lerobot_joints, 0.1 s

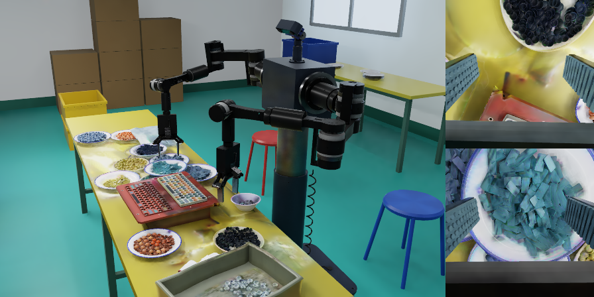R joints -8 38 -75 95 78 -57, 490 -351 108, 3 16 -99, 98 -19 -1, 82. L joints -1 46 -90 89 -91 9, 409 264 153, 0 1 -100, 83 56 0, 83. Camera 945 1677 899, -32 -88 -34, -94 34 0
{"right_j1.pos": -7.7, "right_j2.pos": 38.2, "right_j3.pos": -74.8, "right_j4.pos": 95.3, "right_j5.pos": 77.9, "right_j6.pos": -57.0, "right_grip.pos": 97, "left_j1.pos": -0.8, "left_j2.pos": 46.5, "left_j3.pos": -90.3, "left_j4.pos": 89.4, "left_j5.pos": -90.7, "left_j6.pos": 9.1, "left_grip.pos": 98}

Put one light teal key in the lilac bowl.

{"right_j1.pos": -7.8, "right_j2.pos": 38.5, "right_j3.pos": -74.4, "right_j4.pos": 95.1, "right_j5.pos": 77.8, "right_j6.pos": -57.2, "right_grip.pos": 100, "left_j1.pos": -0.8, "left_j2.pos": 46.5, "left_j3.pos": -90.3, "left_j4.pos": 89.4, "left_j5.pos": -90.7, "left_j6.pos": 9.1, "left_grip.pos": 100}
